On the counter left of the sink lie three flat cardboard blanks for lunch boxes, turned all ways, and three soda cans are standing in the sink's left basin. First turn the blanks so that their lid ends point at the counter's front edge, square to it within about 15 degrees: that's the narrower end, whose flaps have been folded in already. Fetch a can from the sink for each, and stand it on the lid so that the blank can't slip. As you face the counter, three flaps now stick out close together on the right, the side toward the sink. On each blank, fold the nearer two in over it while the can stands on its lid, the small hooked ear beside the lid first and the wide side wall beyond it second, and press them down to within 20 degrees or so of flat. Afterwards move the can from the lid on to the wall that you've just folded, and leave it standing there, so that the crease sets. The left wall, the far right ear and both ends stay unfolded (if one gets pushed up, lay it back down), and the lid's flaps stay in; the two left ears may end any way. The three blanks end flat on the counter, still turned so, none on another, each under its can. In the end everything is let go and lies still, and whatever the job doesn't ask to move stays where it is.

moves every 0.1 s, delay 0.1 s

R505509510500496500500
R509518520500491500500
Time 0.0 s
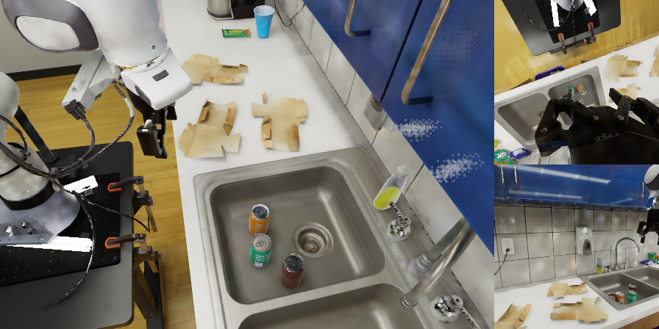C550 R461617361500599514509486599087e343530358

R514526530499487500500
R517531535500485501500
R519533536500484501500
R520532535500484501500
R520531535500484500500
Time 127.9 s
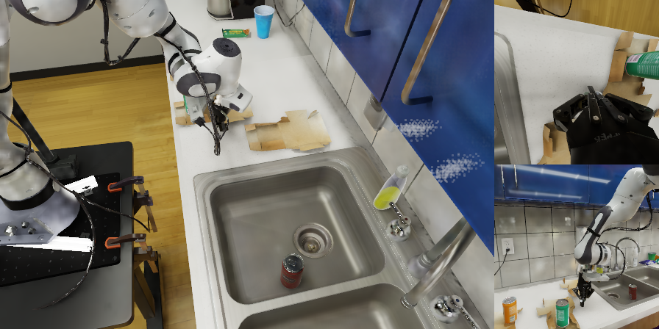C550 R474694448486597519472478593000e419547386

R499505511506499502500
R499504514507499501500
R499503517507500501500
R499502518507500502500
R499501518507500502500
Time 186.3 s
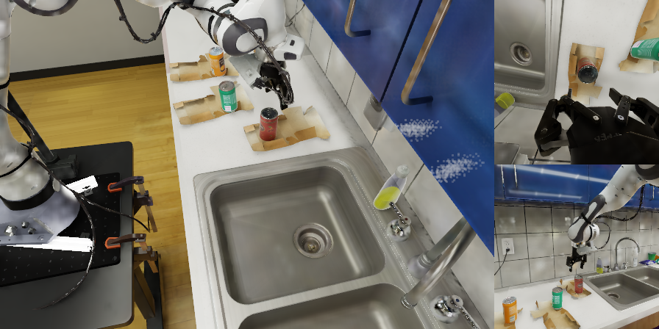C550 R522663446516598508455500589087e417547391

R502502500
R502501501
R502501502
R502501502
R503501501
R503501501
R503501501
R503501501
R495502497
R486502493
R478503489
R471502485
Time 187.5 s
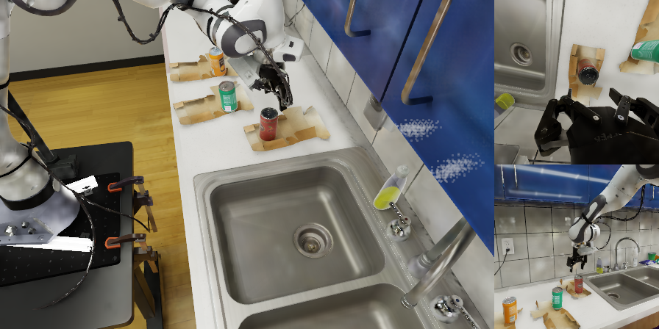C550 R521664445516598508454500589087e417547390

R475505487
R482509490
R490515494
R495520497
R498521498
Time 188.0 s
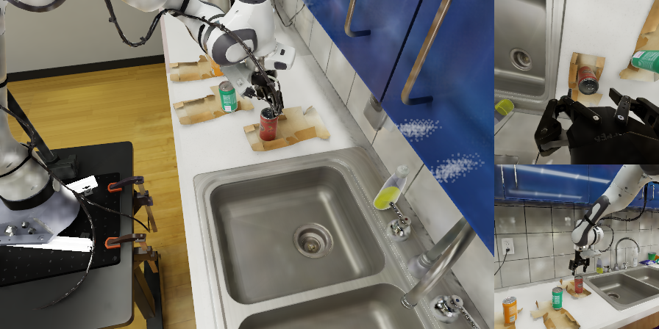C550 R516668443516598508454500589087e415545390

R500519499
R501517499
R501515500
R502513500
R502512500
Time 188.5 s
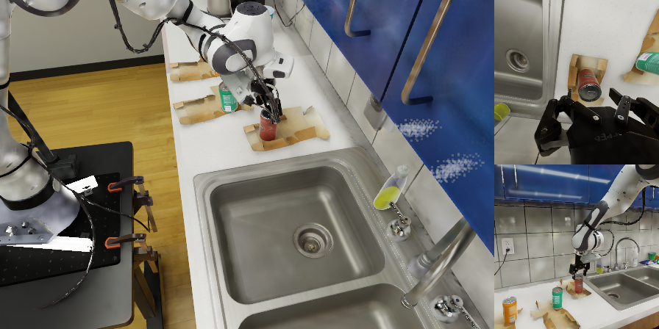C550 R515674443516598508454500589087e417547391

R503509500
R503509500
R504510500
R504508500
R504506500
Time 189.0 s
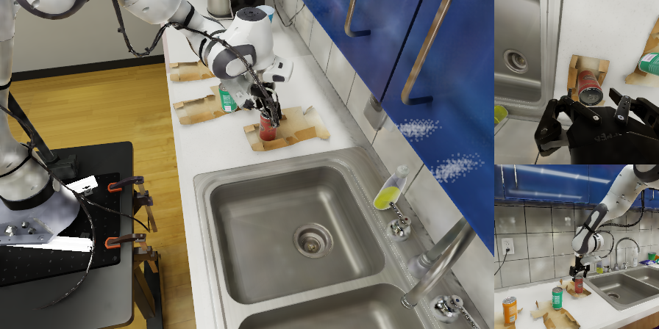C550 R515677443516598508454500589087e419549391

R504503500
R504502500
R503501500
R502501500
R502501499
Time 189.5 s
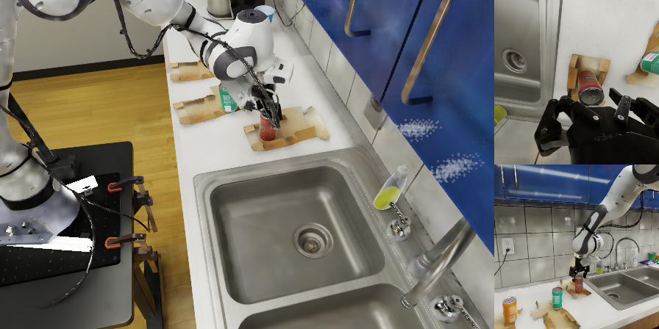C550 R516678443516598508454500589087e419550391

hold
hold
hold
hold
hold
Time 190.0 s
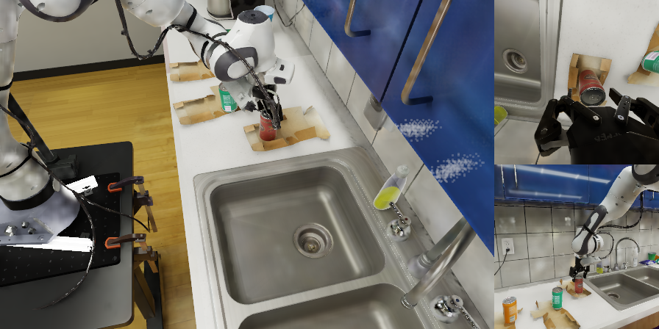C550 R517678443516598508455500589087e420550392

R499500501500499500460
R499500501500499500460
R499500501500499500460
R499500501500499500460
R499500501500499500460
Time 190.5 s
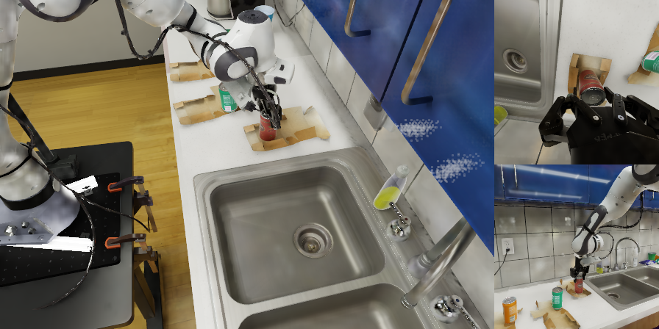C550 R517678443516598508455500589062e420550392

R499500500500499500460
R499500500500500500460
R499500500500500500460
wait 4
R499488500
R499476501
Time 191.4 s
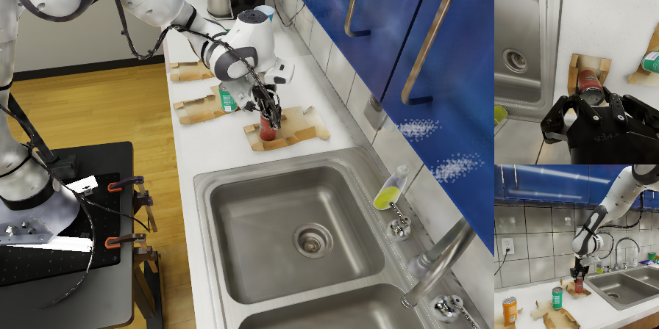C550 R516678443516598508454500589058e420550392

R508469502
R517463503
R529469504
R538478504
R545488504
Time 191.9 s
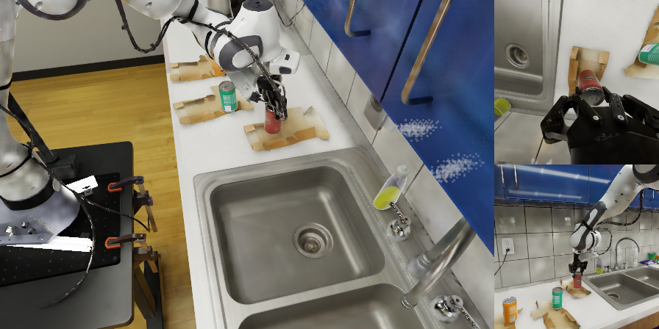C550 R521671445517598508455500589058e420550392

R551497504
R554502504
R556504503
R554504504
R550502504
